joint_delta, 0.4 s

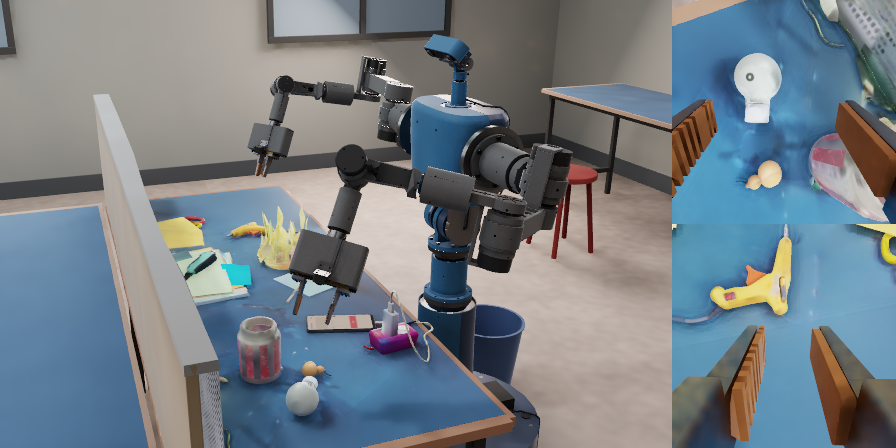R joints 10 -5 -90 108 78 -41, 387 -536 172, 38 28 -88, 60 -80 0, 19. L joints -11 51 -75 119 -89 86, 546 448 174, 46 39 -80, 82 -54 21, 57. Camera 950 1675 828, -32 -88 -34, -94 35 0

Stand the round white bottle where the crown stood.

R500500500500500500501 L682506557607652462501
